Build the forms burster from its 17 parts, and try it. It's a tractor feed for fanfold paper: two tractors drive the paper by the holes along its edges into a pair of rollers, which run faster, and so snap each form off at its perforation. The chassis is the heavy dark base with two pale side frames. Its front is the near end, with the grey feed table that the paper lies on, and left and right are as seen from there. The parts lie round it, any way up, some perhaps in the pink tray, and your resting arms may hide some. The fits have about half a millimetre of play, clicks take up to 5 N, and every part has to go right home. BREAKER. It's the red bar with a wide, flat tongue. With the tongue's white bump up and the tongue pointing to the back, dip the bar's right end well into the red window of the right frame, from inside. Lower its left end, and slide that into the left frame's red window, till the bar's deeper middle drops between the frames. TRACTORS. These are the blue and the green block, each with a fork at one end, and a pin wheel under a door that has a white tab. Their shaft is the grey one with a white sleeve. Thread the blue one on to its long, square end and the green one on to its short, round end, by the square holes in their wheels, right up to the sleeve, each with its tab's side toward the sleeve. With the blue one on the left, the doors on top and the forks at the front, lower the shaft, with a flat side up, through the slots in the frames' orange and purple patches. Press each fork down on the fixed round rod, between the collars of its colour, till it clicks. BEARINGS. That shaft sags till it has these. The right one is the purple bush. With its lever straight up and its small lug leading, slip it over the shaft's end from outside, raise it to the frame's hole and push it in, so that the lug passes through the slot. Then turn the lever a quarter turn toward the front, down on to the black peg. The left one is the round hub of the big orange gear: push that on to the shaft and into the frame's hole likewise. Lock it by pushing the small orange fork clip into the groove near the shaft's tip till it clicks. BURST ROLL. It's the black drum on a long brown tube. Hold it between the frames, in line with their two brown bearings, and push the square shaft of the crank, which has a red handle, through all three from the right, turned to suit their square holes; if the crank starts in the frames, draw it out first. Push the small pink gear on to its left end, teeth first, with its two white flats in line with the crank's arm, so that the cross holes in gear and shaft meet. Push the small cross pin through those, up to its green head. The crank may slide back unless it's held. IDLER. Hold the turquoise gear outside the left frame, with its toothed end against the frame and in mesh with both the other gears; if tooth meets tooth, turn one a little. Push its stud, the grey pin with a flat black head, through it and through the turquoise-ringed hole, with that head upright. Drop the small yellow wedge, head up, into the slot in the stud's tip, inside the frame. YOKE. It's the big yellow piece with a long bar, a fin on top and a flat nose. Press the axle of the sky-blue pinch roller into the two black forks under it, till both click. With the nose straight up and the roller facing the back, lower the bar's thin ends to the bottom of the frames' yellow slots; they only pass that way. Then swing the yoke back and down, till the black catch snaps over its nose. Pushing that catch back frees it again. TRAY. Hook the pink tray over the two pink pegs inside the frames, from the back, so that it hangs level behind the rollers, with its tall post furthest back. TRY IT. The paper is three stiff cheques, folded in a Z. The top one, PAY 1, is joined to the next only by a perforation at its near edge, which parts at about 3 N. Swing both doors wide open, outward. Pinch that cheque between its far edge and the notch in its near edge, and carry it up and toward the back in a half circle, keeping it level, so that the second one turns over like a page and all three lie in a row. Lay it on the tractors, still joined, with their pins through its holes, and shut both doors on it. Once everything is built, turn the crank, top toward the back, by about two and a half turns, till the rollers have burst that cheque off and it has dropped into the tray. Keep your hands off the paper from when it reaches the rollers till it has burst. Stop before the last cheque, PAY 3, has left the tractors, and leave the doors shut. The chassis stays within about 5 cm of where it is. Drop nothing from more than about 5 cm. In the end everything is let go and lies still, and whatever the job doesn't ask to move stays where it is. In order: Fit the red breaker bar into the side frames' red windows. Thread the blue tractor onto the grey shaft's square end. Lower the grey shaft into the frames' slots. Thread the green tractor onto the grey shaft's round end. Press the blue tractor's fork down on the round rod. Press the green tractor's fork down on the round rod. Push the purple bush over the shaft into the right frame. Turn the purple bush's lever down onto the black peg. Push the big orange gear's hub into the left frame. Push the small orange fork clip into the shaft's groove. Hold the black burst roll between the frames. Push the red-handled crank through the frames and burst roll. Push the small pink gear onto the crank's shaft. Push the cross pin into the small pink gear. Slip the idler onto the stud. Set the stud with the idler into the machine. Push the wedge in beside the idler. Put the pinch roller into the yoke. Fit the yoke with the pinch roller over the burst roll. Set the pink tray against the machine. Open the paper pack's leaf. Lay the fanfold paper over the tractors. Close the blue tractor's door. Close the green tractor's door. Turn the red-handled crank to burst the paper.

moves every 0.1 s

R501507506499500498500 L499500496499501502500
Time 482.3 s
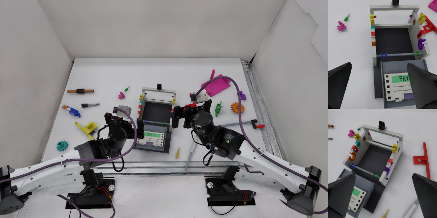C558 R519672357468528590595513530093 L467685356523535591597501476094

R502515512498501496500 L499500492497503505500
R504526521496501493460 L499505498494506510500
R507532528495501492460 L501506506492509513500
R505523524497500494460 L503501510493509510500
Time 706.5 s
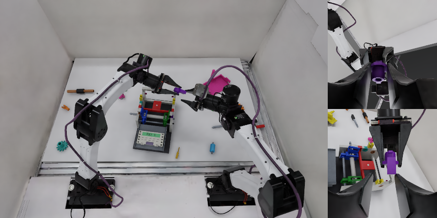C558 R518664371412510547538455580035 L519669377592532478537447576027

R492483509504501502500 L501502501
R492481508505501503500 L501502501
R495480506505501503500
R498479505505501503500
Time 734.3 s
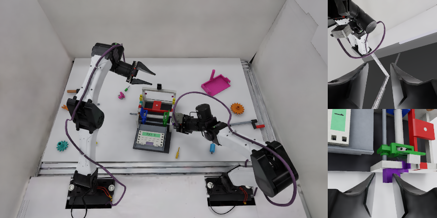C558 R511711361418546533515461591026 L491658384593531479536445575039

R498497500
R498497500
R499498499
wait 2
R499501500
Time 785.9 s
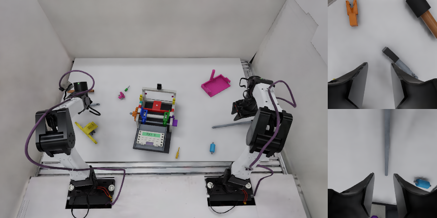C558 R589716371508600501515499401030 L383726397446572544563500577040

L449476488508487526500
L455483491507488521500
L462486497508490516500
L467490501508491513500
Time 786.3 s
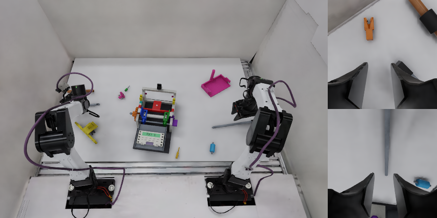C558 R589716371508600501515499401030 L376725396436564543560506580040

L471496499506492510500
L474502497503493509500
L476503495502493508500
L477502496503493508500
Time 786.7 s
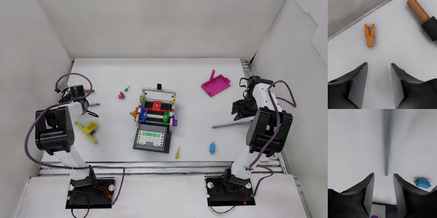C558 R589716371508600501515499401030 L373727397435562544559506580040

L478502496503493507500
L478503495503493507500
L480500494503493507500
L482498494503493507500
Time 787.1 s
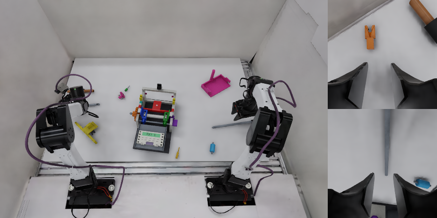C558 R589716371508600501515499401030 L371729397434561544559506580040

L483495494503493506500
L483495494503493506500
L483495493502493506500
L483495493502493506500
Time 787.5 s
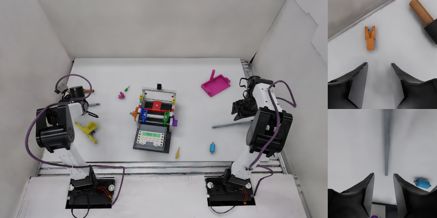C558 R589716371508600501515499401030 L371729398434561544559506581040

L485495493502494506500
L489496495502495505500
L493496497501497504500
L497496500
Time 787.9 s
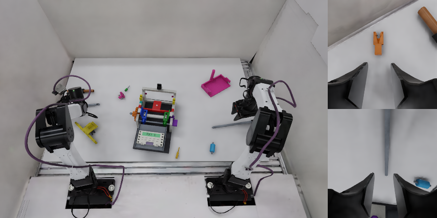C558 R589716371508600501515499401030 L367728396429557542555507584040

L499498500
hold
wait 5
L496505502500501499500
L492509504500502498500
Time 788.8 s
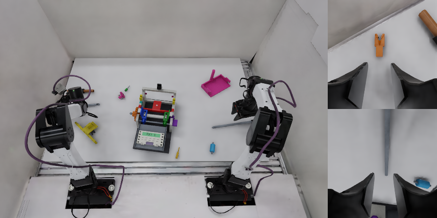C558 R589716371508600501515499401030 L366728396428556541554508584040

L488512507501503498500
L487512509501504498500
L492506511503504499500
L494502513503504499500
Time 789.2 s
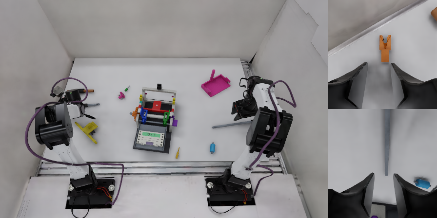C558 R589716371508600501515499401030 L362733395428558539554509584040

L495499514504504499500
L494500514504503499500
L493499514504502499500
L493499515504502499500
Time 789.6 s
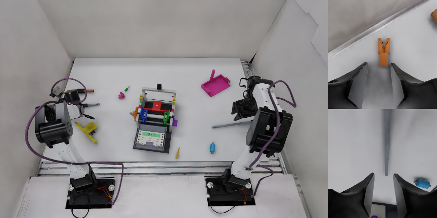C558 R589716371508600501515499401030 L361734397429557541555508583040

L493501514503502499500
L494501512502502499500
L497501510
L499501508
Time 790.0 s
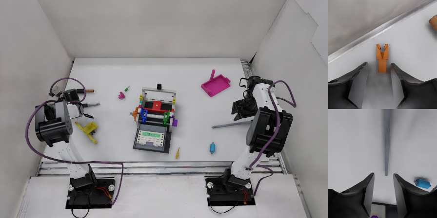C558 R589716371508600501515499401030 L359734398429556542555507584040

L500501507
L500501507
L500501507
L500501506
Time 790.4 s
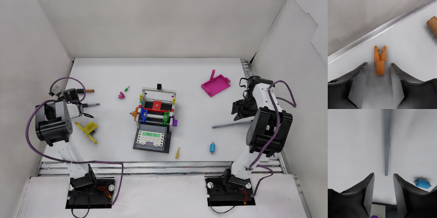C558 R589716371508600501515499401030 L359734400429556543555506583040

L501501503
hold
hold
hold
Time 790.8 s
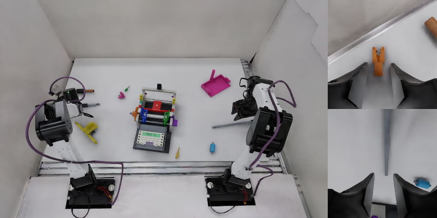C558 R589716371508600501515499401030 L359734400430556544556506583040

L501501499499500500460
L501501499499500500460
L501501498499500500474
L500501498499500500490
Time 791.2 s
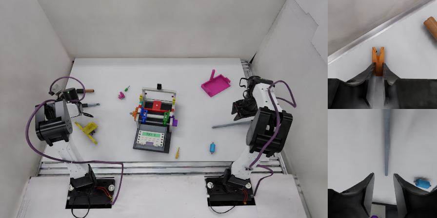C558 R589716371508600501515499401030 L359734401430557544557506582012

L500501498499500500490
L500501498499500500489
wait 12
L500492499
L500483499
L500473499
L500463500
L499454505504500501490
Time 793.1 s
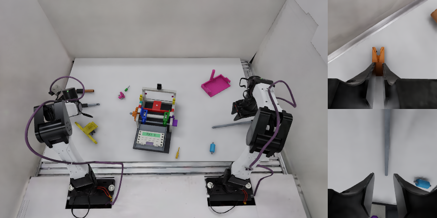C558 R589716371508600501515499401030 L360734397432561540557510582012

L497445511507500502490
L505444520510502499490
L514448526511503494490
L528459529511505488490
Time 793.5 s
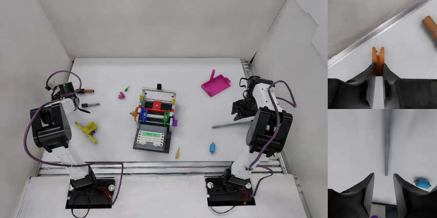C558 R589716371508600501515499401030 L362725398434564539558510581012

L539469530511506482490
L538475527510506484490
L542477525510505482490
L543476524510504481490
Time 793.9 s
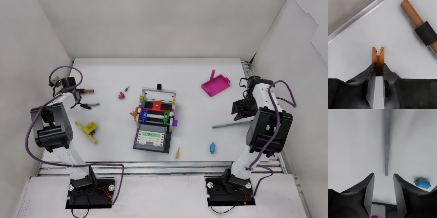C558 R589716371508600501515499401030 L372725402448575542563501577012

L537475523510503483490
L542474522509502482490
L545475520508502480490
L539476518508501483490
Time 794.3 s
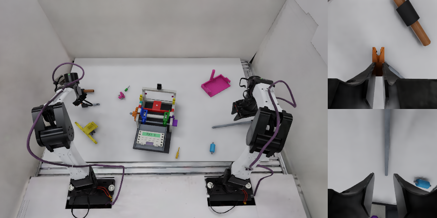C558 R589716371508600501515499401030 L384723404463583542565490576012

L543477516507501481490
L546478513505500479490
L540478513505499482490
L544476512504499481490
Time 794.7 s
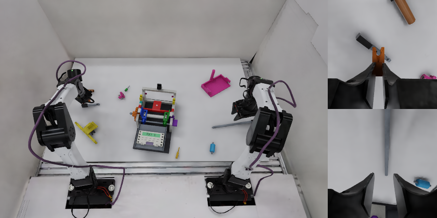C558 R589716371508600501515499401030 L396721404479589540563481576012

L547479508502498480490
L541481508502498482490
L544480506501497481490
L546481503499497480490
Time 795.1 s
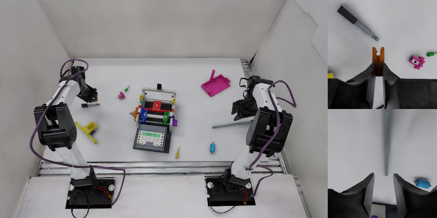C558 R589716371508600501515499401030 L407718402493593536558474577012

L540482503499497482490
L543480501497496481490
L544481498495495480490
L539483499496496483490
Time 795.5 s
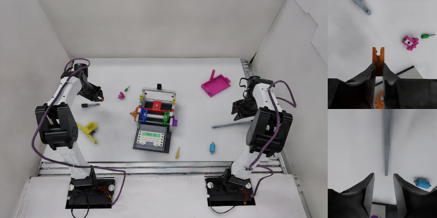C558 R589716371508600501515499401030 L418714399507595529551471581012

L542481496495495482490
L544479494493495481490
L538479497495495483490
L540478495493494483490
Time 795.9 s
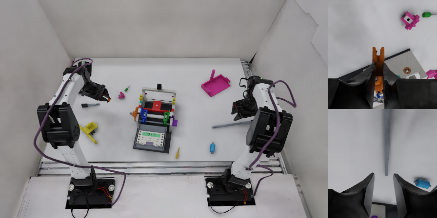C558 R589716371508600501515499401030 L428710395520596521544472585012

L542477490491494482490
L537479492492494484490
L539477490491494483490
L540475488489493483490
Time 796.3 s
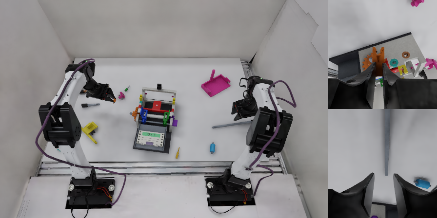C558 R589716371508600501515499401030 L438706390532594512537476590012

L534478491491493485490
L537475489489493484490
L539474485486492484490
L532477489489493486490
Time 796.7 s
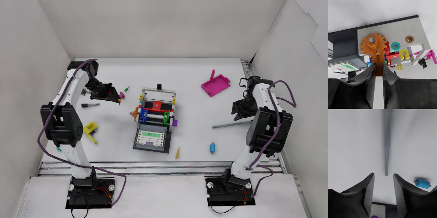C558 R589716371508600501515499401030 L446700385542591503529483594012

L535477487487492486490
L536479483484491485490
L530493488488492487490
L524506494492494490490
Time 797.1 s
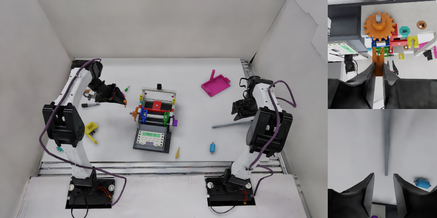C558 R589716371508600501515499401030 L454697379551586493523494597012

L516517499496496493490
L511519504499497495490
L510515508503498495490
L510512509504498496490
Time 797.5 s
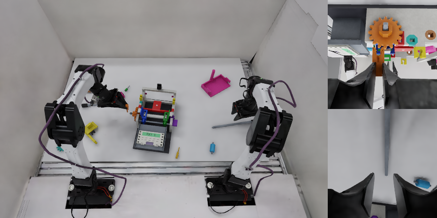C558 R589716371508600501515499401030 L455703377552584490521499598012

L509510509504498496490
L509508509504499496490
L509507509504499496490
L509507508503499496490
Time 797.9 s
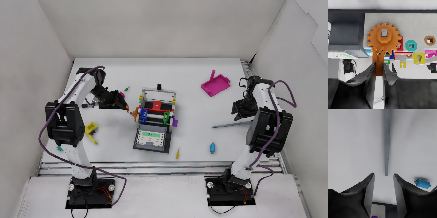C558 R589716371508600501515499401030 L455706377553584490520498598012

L509508507503499496490
L508506507503499496490
L508504507503499496490
L508501507503499497490
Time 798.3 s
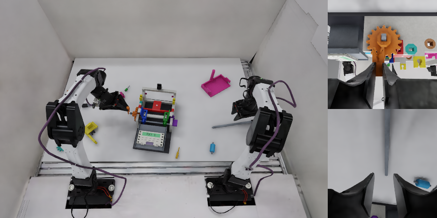C558 R589716371508600501515499401030 L455708377553584491520498598012

L508500507502499497490
L508500506502499497490
L508500506502499497490
L507500505502499497490
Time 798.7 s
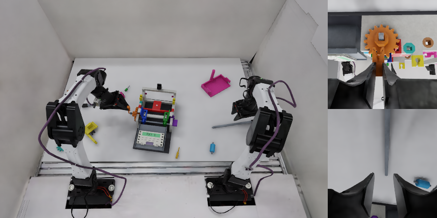C558 R589716371508600501515499401030 L456708379554584493520496598012

L506500503
L503501502
hold
hold
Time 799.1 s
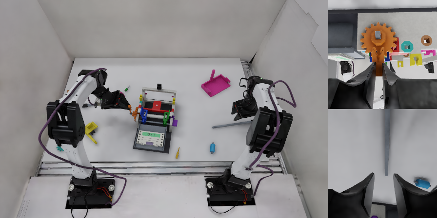C558 R589716371508600501515499401030 L457708379556583494519494598012

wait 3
L500503499
L501505499499500499490
L502506499
L502507500
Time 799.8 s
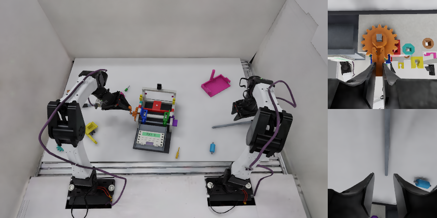C558 R589716371508600501515499401030 L457710379556582493519496598012

L501506501
L501506501
L502506501
L502506501
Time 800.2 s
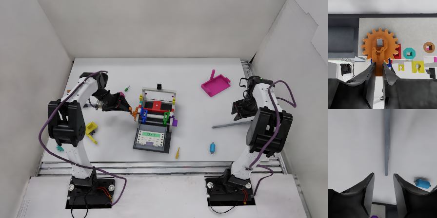C558 R589716371508600501515499401030 L458712379556582493519496598012

L502504502
L502503502
L502502502
L501501501
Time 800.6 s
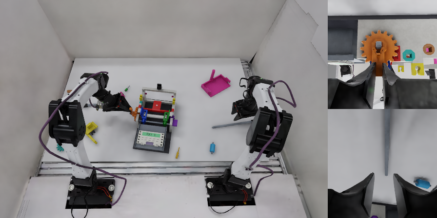C558 R589716371508600501515499401030 L458713379556582493519495598012

hold
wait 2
L501501500
L501502500
L501503500
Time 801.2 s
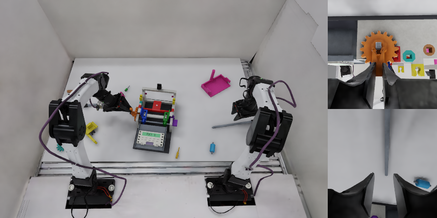C558 R589716371508600501515499401030 L458713379556582493519495598012

L500504500
L500504500
L500504500
L499504501
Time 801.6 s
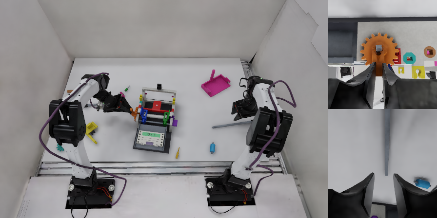C558 R589716371508600501515499401030 L458715379557582493519495598012

L499505500499500501490
L498506500
L498506499
L497507499499500502490
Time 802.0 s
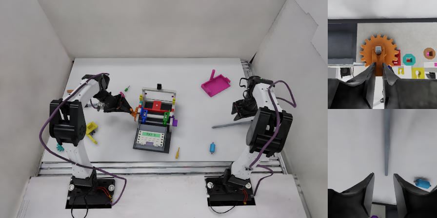C558 R589716371508600501515499401030 L458715379557582493519495598012

L497508499
L497510499499500503490
L496511499499500503490
L496511499498500504490
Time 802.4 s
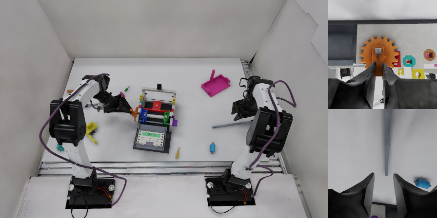C558 R589716371508600501515499401030 L458716379557582493519495598012

L495512498498500504490
L495511498498500504490
L494512498498500505490
L494511498498500505490
L494511498498500505490
L494511498498501505490
L494511498498501505490
L494511498498500505490
L495511498498500504490
L495511498498501504490
L495511498498501504490
R507504501 L496508498499500503490
R514507501 L498506499
R524513501 L499503499499500501490
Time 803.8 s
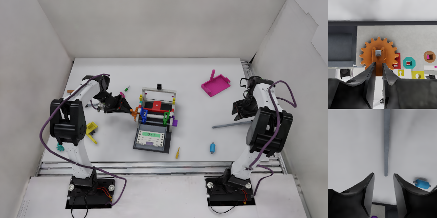C558 R590716371508600500515499401030 L458717379557582493519496598012

R533519501500500501500 L499501500
R530528502 L499502500500500501514
R523534502 L499502500500500501514
R511527502502498501500 L499502500500500501513
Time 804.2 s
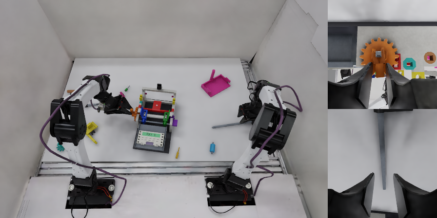C558 R599723370508600499513498401030 L458717379557582492519496598024

R505517503502498501500
R503507504503499501500 L495493500
R503503503 L491486501
R502503501 L488480501
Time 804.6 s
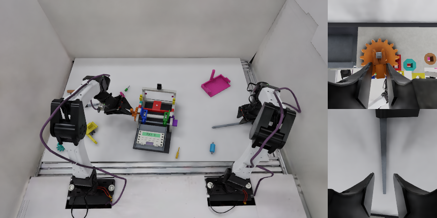C558 R599725371508600501515500401030 L458717379556582492519497598025

R502503500 L485473502
R502503499 L478473505504504501500
R501503499 L472475505507507501500
R500502499 L471481505511514501514
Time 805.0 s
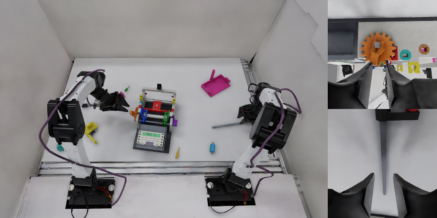C558 R600726371507600501514500401030 L454712380556583493520495598025

L473488504513519502514
L476493505516523502509
L477495506517525503500
L476495507518526503500
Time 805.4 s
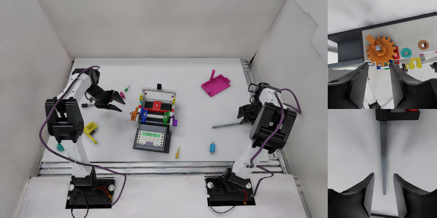C558 R600726371507600502515501401030 L447711382554584493538483591038

L475494509519527503500
L474495509519527504500
L474496508519527504500
L473497508519527504500
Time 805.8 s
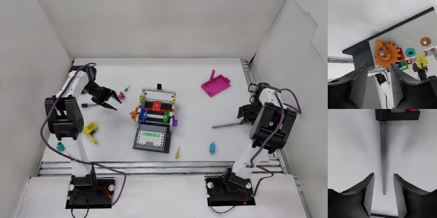C558 R599726371507600501515500401030 L442712385550586495558470576038

L472497509519528505500
L471497510519528505500
L471497511519528506500
L471497510517526506500
